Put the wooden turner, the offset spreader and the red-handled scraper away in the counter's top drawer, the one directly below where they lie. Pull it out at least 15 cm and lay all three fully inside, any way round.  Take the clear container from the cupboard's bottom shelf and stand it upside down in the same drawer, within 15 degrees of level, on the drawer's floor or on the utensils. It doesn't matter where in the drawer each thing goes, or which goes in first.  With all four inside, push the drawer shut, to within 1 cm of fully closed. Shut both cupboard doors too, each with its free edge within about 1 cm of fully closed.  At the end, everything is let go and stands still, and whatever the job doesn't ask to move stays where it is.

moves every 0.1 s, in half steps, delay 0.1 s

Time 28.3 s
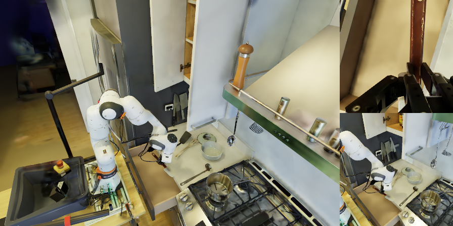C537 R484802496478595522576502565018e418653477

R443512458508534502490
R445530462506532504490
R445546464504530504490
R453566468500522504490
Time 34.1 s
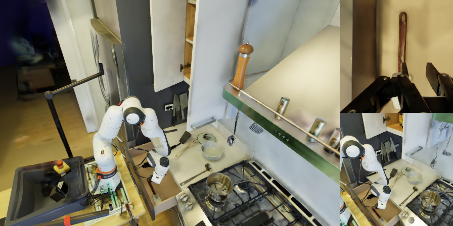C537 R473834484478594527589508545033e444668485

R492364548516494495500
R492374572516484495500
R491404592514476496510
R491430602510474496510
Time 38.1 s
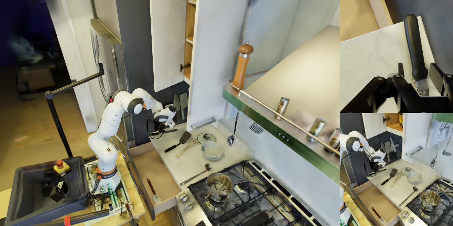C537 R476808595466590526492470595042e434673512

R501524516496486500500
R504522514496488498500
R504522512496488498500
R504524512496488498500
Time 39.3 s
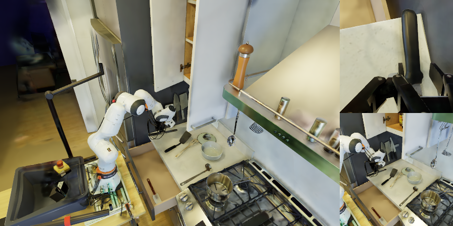C537 R475812600465591523482470594042e437677515

R502504498
hold
hold
hold
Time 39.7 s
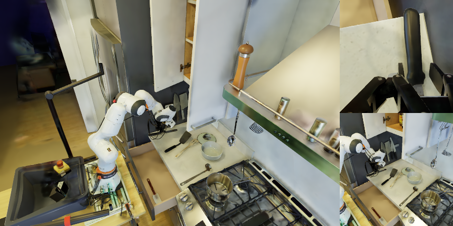C537 R475813600465591521482471594042e437678516

hold
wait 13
R492504500
R486512504
R482520505
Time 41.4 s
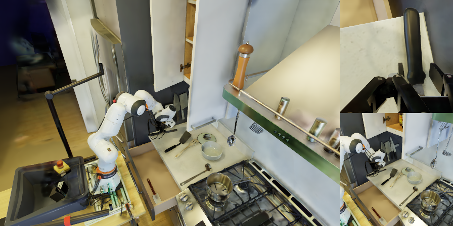C537 R475813600465591521482472594042e437678516

R478526507
R482530509
R488534512
R492536514
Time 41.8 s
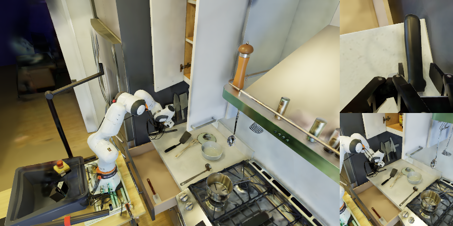C537 R472815600464591519481473594042e437679517

R494536514
R496532514504504500500
R495528516504504500500
R500524512506504500492
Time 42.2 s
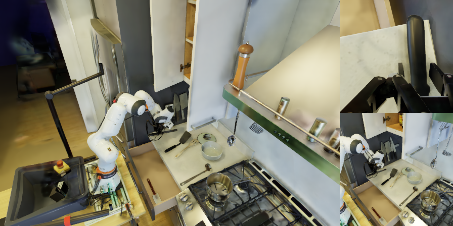C537 R471818600464591518481473594042e437680518

R504520510506504498492
R510518500506504498495
R512516490506502498500
R517514479504500498500
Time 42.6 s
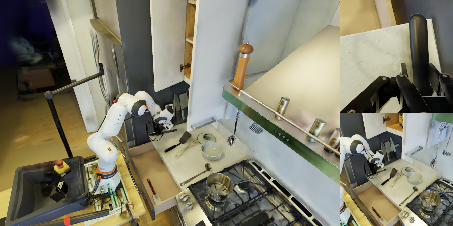C537 R471820599465592518481474595034e437681518

R523512467504496496500
R525514457502494496500
R526514449500492494500
R526514443500492494500
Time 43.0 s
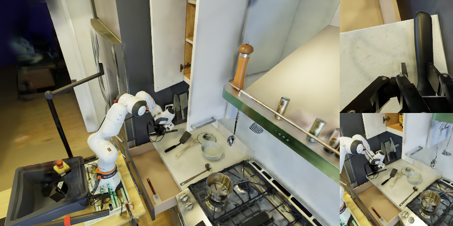C537 R474820596465592519481474594035e438681518

R522512445500490494500
R515506456500492496500
R513502462502492496500
R511502466502492496500
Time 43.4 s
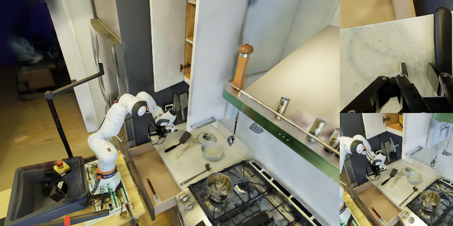C537 R477821590466593516478475594034e439680516

R509502468502492496500
R509502470502492496500
R507502476502494496500
R505500480494492490518
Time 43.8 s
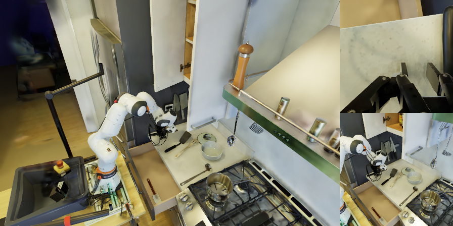C537 R478821587467593515476476594034e439679515

R505498484486490486518
R502496490481490479515
R496494498475492477506
R494492504475492475500
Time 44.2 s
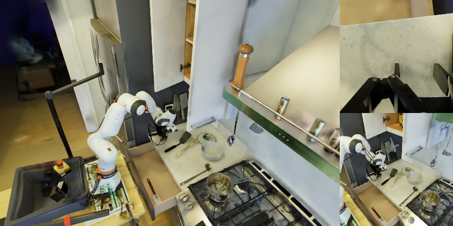C537 R479821584472596507470484594053e437678517

R496490506475492475500
R500492506483496481500
R504494504490498490500
R506496500
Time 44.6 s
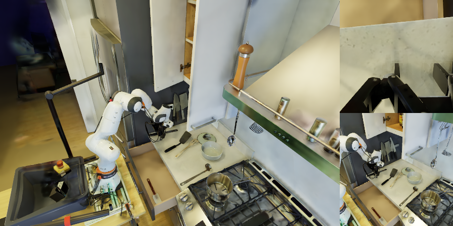C537 R478820585483598495466499594052e431678520

R510498498
R508498498
R504498502
hold
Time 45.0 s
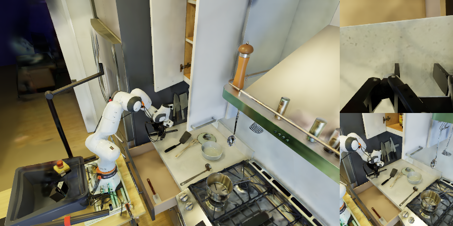C537 R479820585484599493466501594052e430678521

hold
hold
hold
hold
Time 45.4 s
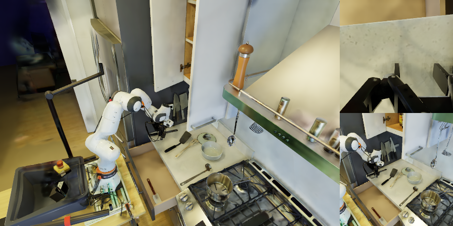C537 R479820585484598493466501594052e430678521

hold
hold
hold
hold
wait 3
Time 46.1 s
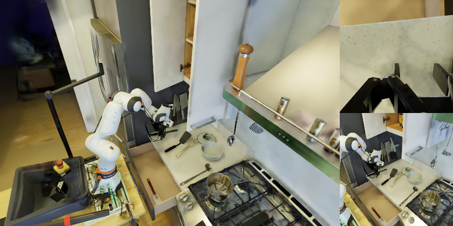C537 R479820585484598493466501594052e430678521

hold
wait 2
R496486508500510514500
R493470516499520526500
R491460528501528538500
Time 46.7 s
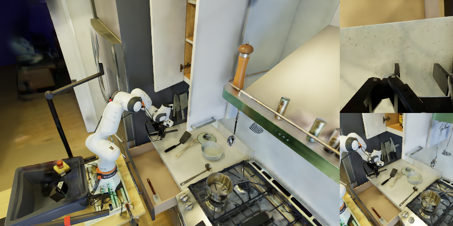C537 R478819585481598492467501594052e431678520

R493460540505534544500
R488476552506536548500
R484494562506538548500
R480512571504536548500
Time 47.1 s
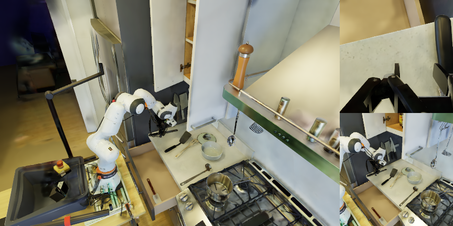C537 R477812588461592497482496598052e436680519

R478522577504536548500
R476528573505530540500
R478532565505526534500
R476532549503516522500
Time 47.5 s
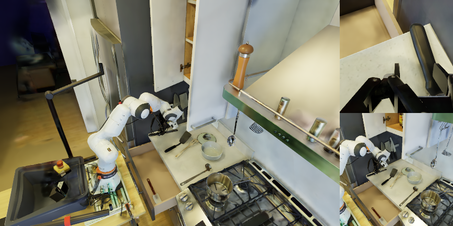C537 R474814595443582504499494600052e444689520

R477528537504510514500
R481516529504508508500
R481512525504506506500
R483508521504506504500
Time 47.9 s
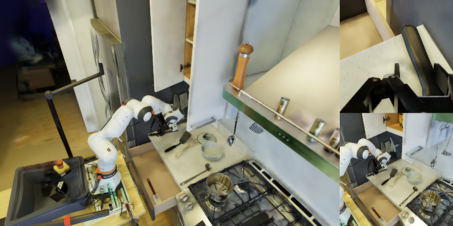C537 R471819598438578506503494600052e446695522

R483512519504506502500
R483514519504506502500
R483516519504506502500
R483518519504506500500
